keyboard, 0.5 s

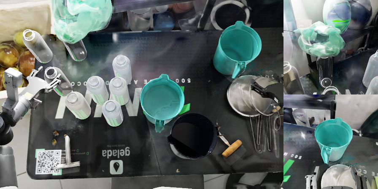R 410 899 323, -21 58 79, 97 1 25, 70. L -324 941 361, 38 41 83, 91 0 -42, 65. Camera 1138, 0 96 29, 100 0 0

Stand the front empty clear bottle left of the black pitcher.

L> d2 f3 w5 x51
